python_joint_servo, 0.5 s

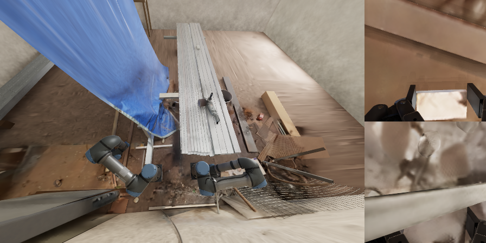R joints -175 -171 -140 38 83 -164, -139 -501 27, -11 2 -99, 97 -20 -12, 71. L joints -220 -22 98 -165 -90 -242, 272 767 41, 0 -1 -100, -93 -37 1, 65. Camera -118 -8 1564, 51 -6 -86, -5 -100 4
right.servo_j([-3.055, -2.985, -2.435, 0.667, 1.453, -2.870])
right.gripper.move(0.071)
left.servo_j([-3.840, -0.390, 1.713, -2.885, -1.575, -4.228])
left.gripper.move(0.065)

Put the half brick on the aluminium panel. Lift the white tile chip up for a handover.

right.servo_j([-3.067, -2.787, -2.562, 0.598, 1.452, -2.882])
right.gripper.move(0.033)
left.servo_j([-3.873, -0.440, 1.806, -2.932, -1.575, -4.261])
left.gripper.move(0.025)
